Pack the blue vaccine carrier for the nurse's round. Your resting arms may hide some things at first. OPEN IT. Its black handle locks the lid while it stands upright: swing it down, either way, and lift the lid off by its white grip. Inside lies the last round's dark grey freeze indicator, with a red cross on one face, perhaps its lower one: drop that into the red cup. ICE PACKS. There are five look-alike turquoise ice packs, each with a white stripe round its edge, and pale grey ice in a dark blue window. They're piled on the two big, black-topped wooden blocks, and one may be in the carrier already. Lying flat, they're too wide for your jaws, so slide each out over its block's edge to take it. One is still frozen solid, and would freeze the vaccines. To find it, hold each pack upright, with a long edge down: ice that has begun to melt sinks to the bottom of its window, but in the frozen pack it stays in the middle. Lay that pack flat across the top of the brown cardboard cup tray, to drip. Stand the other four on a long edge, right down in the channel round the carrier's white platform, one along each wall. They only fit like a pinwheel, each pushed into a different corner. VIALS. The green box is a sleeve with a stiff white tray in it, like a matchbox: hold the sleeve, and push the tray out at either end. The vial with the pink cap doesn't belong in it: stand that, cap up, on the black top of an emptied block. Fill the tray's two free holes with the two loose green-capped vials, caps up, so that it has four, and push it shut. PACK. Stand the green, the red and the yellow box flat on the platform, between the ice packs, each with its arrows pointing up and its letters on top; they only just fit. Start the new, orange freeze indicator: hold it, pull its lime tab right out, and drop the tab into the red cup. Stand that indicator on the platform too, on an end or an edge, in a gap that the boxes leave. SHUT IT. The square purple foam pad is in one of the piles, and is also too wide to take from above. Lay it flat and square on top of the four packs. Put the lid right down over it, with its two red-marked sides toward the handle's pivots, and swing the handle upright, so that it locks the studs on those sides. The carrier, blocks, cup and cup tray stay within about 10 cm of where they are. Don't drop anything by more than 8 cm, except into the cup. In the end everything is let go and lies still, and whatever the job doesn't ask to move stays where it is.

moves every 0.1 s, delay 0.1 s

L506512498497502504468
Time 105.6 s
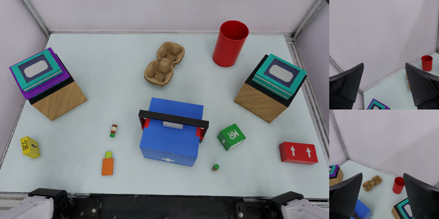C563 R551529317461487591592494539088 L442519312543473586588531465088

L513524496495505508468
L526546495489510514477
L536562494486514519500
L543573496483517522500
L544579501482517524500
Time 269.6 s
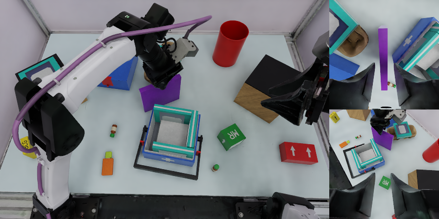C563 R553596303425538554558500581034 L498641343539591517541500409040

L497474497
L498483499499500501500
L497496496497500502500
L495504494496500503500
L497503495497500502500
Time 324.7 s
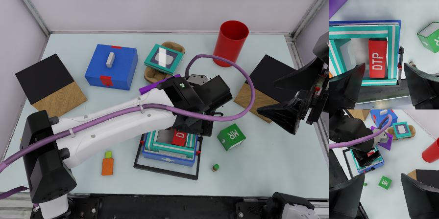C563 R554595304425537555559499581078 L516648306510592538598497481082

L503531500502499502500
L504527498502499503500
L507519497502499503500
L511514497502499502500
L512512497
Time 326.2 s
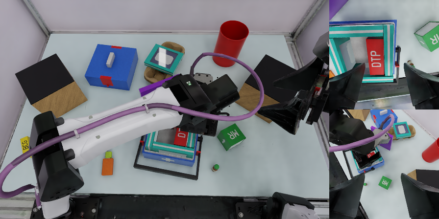C563 R554595304425537555559499581078 L518643306510592539598498480082

L492493500501499503500
L493498500501499503500
L495502501501499503500
L495502502501499503500
L495502502
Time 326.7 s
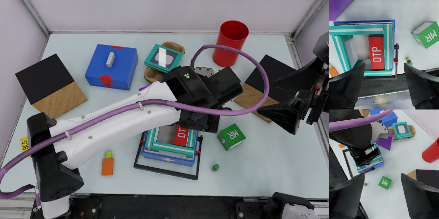C563 R554595304425537555559499581078 L518639306510592539598498480082

L496501502
L497501502
L498501502
L499501502
hold
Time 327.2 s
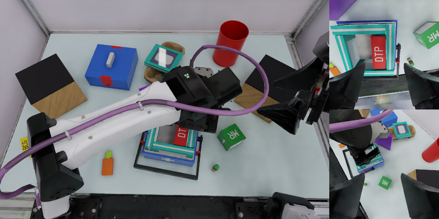C563 R554595304425537555559499581078 L517639306508591540598500480082

hold
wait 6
L501502500
R504514505496506496500 L496494503504505497500
R508528509492512491500 L491486505508510493500
R509555514484519484500 L469472505514517490500
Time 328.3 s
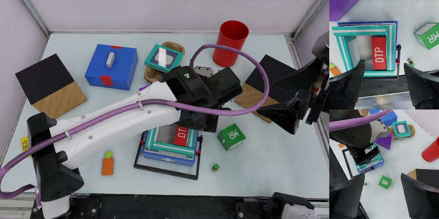C563 R554597304426539555560500580078 L516640306508591541598501479082

R512573518478524479500 L452451504520523485500
R511586519474527475500 L442435502524527481500
R514590521473529473500 L442430500526531479500
R513589521475529473500 L446439497525534481500
R512588520476528473500 L448452493523536485500
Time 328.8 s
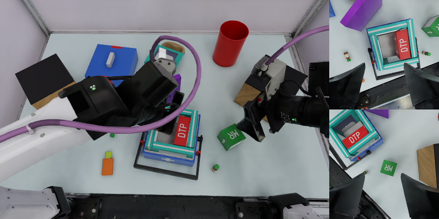C563 R552630306454576545575506566078 L489622306533576556589493456082

R511576517479524476500 L450459488521538487500
R509562515484520480500 L452461483521541487500
R507540514491515486500 L454455482524541486500
R505527511495511490500 L457449481526541485500
R504512506498506494500 L466459484523536488500
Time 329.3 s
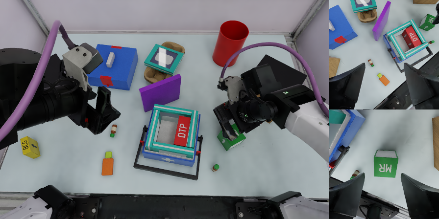C563 R553655308480594529586503550078 L463607307556556560576494435082

R504504503499503497500 L475466487519532490500
R504501501 L489475490514526492500
R504500501 L496484493510520493500
R504500501 L507491492506517494500
R503500501 L511493491505514495500
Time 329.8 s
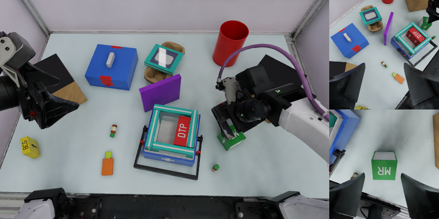C563 R553656309483595528588502548078 L446598308569544558565499424082

R503500501 L513490491506511495500
R503500501 L512489492506509495500
R503500501 L511491493505508495500
R502500500 L510491494505507496500
L509492494504507496500
